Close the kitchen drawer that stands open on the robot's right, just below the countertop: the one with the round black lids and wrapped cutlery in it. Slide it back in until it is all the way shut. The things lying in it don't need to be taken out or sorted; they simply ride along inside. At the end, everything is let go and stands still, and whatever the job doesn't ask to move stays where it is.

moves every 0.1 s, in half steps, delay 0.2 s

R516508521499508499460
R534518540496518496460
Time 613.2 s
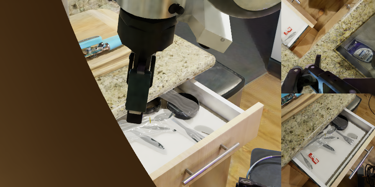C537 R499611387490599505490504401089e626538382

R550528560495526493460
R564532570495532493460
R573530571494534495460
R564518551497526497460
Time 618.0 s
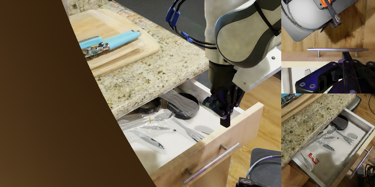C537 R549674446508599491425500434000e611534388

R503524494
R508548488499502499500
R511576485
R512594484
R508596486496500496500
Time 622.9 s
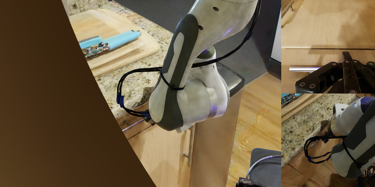C537 R509714493473590533425501434000e561565439

R452486534505500507500
R453484533505500507500
R453482533505500507500
R453482533505500507500
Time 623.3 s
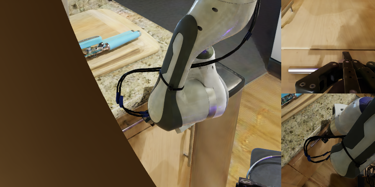C537 R509714494473591532425501434000e561565439

R453482533505500507500
R453482533505500507500
R453482533505500507500
R469480515503500506500
R486480498502500504500
R505474474497500500530
R525466452494500497530
R534464439493500496528
R549442423486502492540
R556422413483502489533
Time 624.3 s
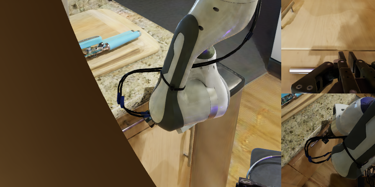C537 R511714492473591532425501434020e562564438

R553408413480502487540
R551400419478504485540
R538410429481504488534
R526426440484504491522
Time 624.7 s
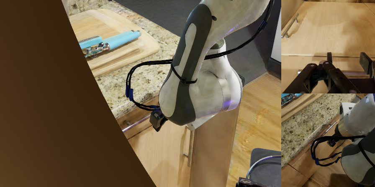C537 R518707485478594527426501433060e566555431

R514454453488504495510
R509476464490506499500
R503492470492508500500
R502498474492508500500
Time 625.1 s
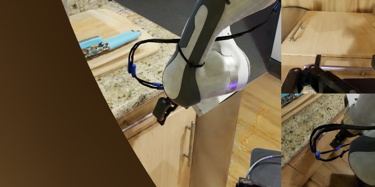C537 R522697480482596522426502432088e570546418

R499496477492506500500
R498496479493506502500
R494492483494506500500
R491490486
